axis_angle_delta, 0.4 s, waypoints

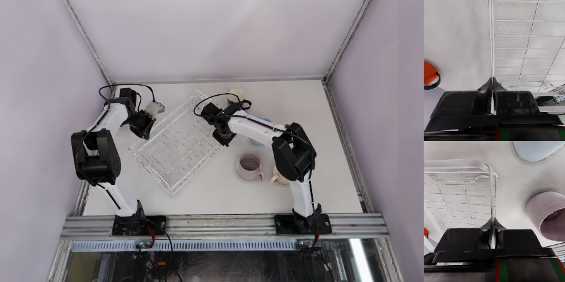R 329 -17 92, 39 -12 -91, -66 -73 -19, 3. L 359 307 95, 23 -26 -94, -68 -73 4, 1. Camera -180 -4 953, 51 3 -86, 0 -100 -4

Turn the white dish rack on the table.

right position: 2.9 0.3 2.8; rotation: 0.08 -0.05 1.00 16.6; gripper: 0.0
left position: -6.7 -0.5 2.8; rotation: 0.02 -0.06 1.00 17.0; gripper: 0.0
